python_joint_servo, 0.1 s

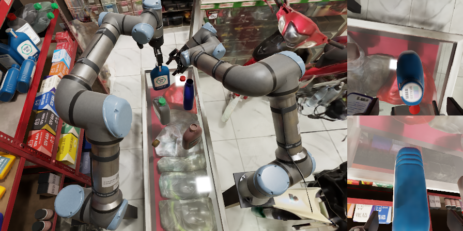R joints -68 -134 -73 -60 140 94, 673 -44 131, -25 73 -64, -95 -32 1, 88. L joints -110 -127 -54 -90 90 241, 655 15 237, -1 1 -100, 99 16 0, 87. Camera -113 -11 1025, 47 -3 -88, -9 -100 -2
right.servo_j([-1.190, -2.337, -1.272, -1.047, 2.445, 1.645])
right.gripper.move(0.088)
left.servo_j([-1.915, -2.209, -0.943, -1.569, 1.570, 4.204])
left.gripper.move(0.087)

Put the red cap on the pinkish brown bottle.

right.servo_j([-1.205, -2.327, -1.257, -1.085, 2.447, 1.621])
left.servo_j([-1.915, -2.206, -0.918, -1.594, 1.570, 4.204])
left.gripper.move(0.088)
